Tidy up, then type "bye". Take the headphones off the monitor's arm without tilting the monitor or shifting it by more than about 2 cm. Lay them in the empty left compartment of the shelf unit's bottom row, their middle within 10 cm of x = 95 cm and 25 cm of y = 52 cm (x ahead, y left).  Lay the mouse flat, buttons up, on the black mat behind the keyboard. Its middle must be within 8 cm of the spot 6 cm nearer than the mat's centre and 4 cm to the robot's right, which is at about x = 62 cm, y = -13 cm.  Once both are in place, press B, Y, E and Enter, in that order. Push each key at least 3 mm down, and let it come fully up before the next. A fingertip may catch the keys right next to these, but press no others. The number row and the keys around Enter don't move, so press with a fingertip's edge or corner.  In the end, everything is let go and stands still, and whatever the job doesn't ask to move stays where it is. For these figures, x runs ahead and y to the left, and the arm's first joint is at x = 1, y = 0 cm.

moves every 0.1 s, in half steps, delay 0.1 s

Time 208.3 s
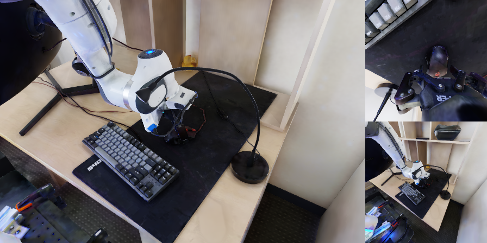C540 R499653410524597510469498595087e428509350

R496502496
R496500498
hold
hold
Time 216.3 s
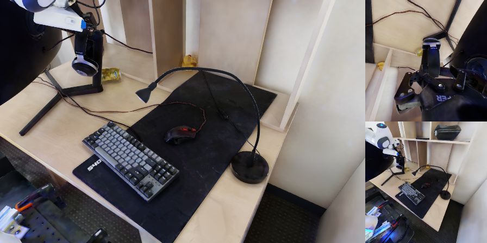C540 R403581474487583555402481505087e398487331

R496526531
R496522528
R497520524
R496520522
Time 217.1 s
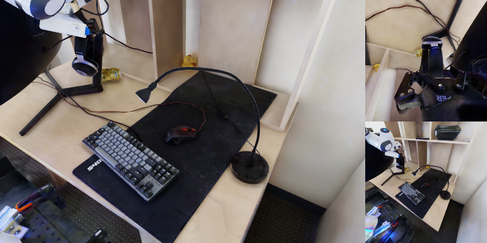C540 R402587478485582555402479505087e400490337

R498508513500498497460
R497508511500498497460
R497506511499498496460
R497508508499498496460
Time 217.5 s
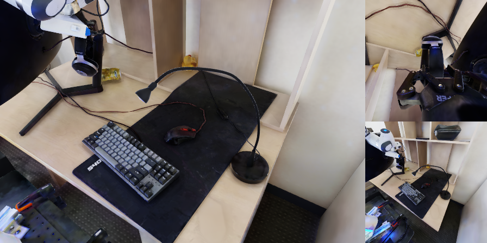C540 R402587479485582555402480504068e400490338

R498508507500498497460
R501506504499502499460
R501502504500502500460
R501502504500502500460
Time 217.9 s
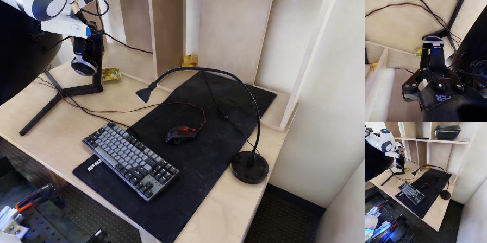C540 R402588480486582555402481503043e400491339

R503502503500502500460
R503502503
R503502503
R503502503
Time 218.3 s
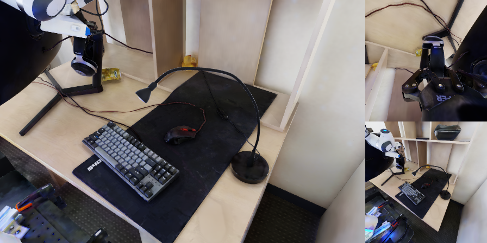C540 R402588480486583555402481503043e400491339

R503502503
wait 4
R501478499
R503452497
R505416493
R505382487
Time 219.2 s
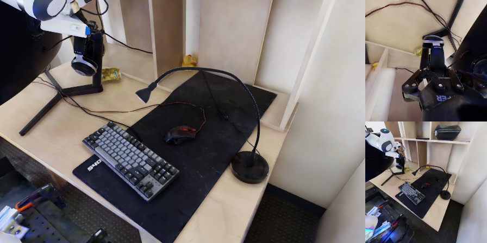C540 R402587481487582555402481504043e400491339

R504356480
R500340470
R496336463
R495340459
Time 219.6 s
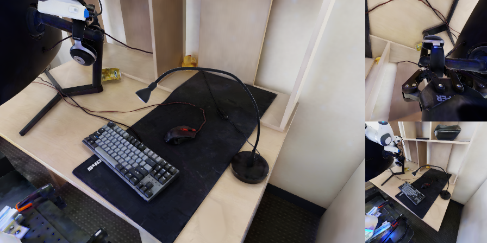C540 R404572483487582556402481504042e399489335

R496346457
R496350457
R498348462
R497344464
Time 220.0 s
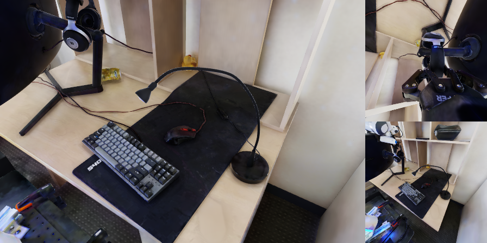C540 R404553481487582555402482504042e397486329

R506366471500488492490
R511388476501478480490
R518430484503470470490
R520460487503462465490
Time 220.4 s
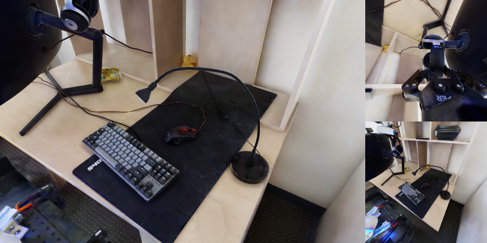C540 R407537480489582556401487500042e396485326

R522478491503458462490
R523486495503456462490
R524484503505456461490
R524482505506456462490
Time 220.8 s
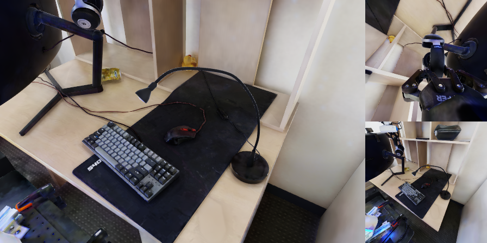C540 R411537481495583556402506483042e397485326

R525478510508456461490
R525478510510456461490
R526478511510456461490
R526478508510456461490
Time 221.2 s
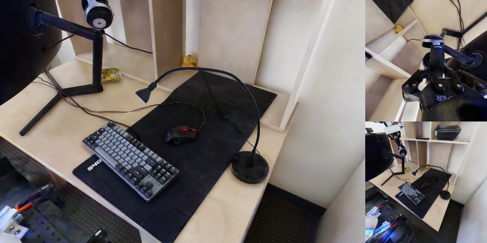C540 R415538483499582557410524464042e398486328

R528482510509458459490
R528484513511458458490
R527490518513458458490
R527498521513458458490
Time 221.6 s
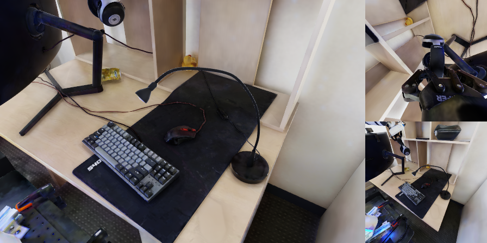C540 R420539487504580560424542450042e399487331

R530512527516460458490
R533524530518462457490
R531536537520468460490
R529542541522470461490
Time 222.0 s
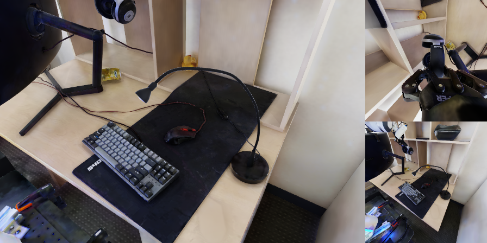C540 R426544493508574567444559442042e402489335

R524534535520476468490
R524534535518478473490
R525534537520482474490
R528536540522482474490
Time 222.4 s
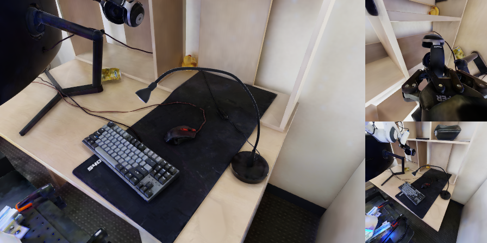C540 R430555501511566574460571442042e405494342

R520518528518486481490
R521522529516488482490
R524522532516490482490
R528526542519490483490
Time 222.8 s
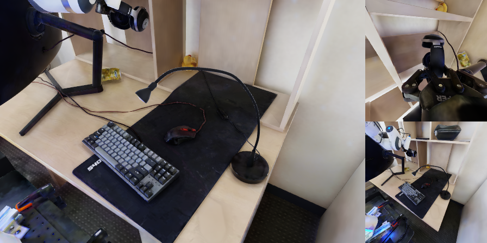C540 R433566506511559580470578446042e409500349

R524514538516492485490
R525520542518494487490
R525522545518494487490
R524528551519494488490
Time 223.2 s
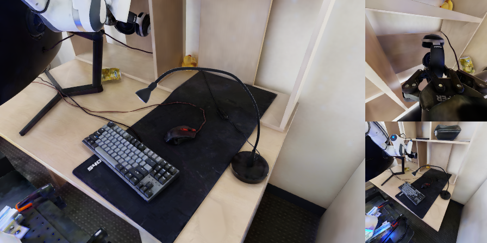C540 R436575510511554584476583450042e412507356

R522516542515496489490
R525518545516498491490
R527520548517498490490
R529526552520498490490
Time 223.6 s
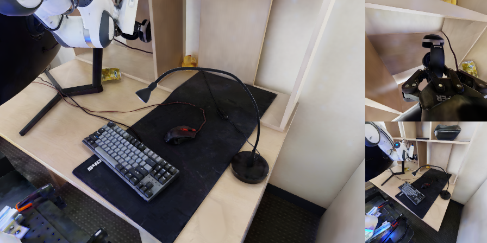C540 R438586515511549586479586453042e415517363

R525514545517498492490
R526518547517500492490
R529520550517500492490
R531526552519500491490
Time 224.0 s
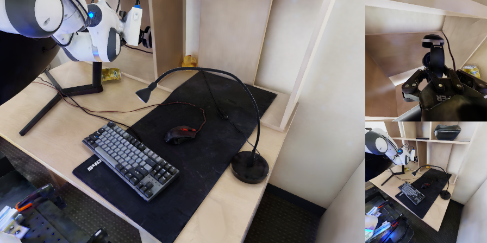C540 R439597520511545589480588458042e417528369

R528510545517500492490
R528516545517500492490
R528520545517502492490
R525512542516502494490
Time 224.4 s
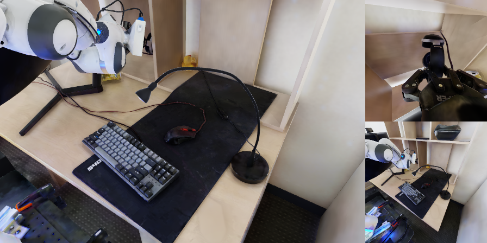C540 R441608524511541590482590461042e418541373

R521522541517502495490
R519528539516502497490
R521514532514502498490
R521512529514504498490
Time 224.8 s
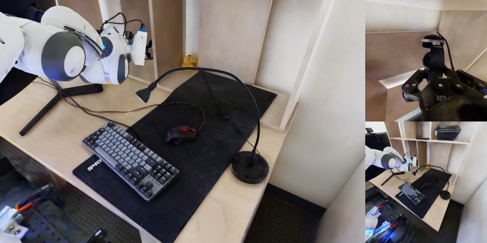C540 R441619528511539592483591463042e418554376

R523504528513504499490
R521498527511504501490
R520494525511504501490
R523482522510506502490
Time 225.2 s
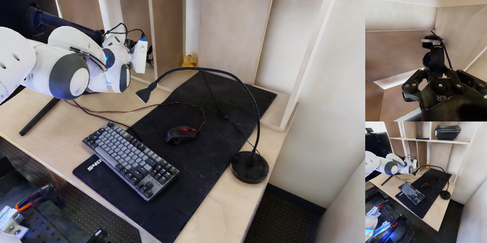C540 R440627529511536593483592466042e417566376

R526484520507506502490
R523486517504506502490
R523490514
R523494514
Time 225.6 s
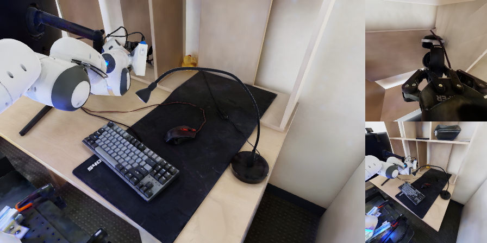C540 R440628531511533594483594469042e415573376

R522496512
R524500511
R524500511
R524500511
